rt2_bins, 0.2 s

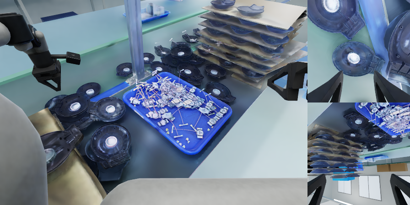R 324 -243 262, 77 4 -63, -3 100 4, 89. L 506 413 109, 1 0 -100, -93 -37 -1, 42. Base. Camera 64 60 466, 70 -1 -72, 0 -100 0

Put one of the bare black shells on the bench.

0 128 128 128 128 128 128 3 129 146 122 129 129 137 135 128 128 128
